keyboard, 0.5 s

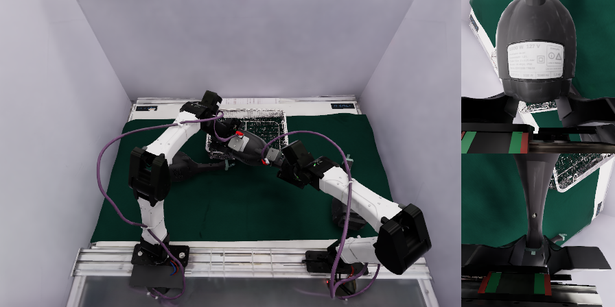R 221 840 441, -3 86 51, 44 -45 78, 40. L -22 803 573, 66 75 0, -48 43 -76, 73. Camera 964, -3 84 54, 100 4 0

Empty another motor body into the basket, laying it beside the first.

R> a18 r21 w64 i9 q4 l5 x40 L> a29 r13 w37 i8 q4 l4 x41
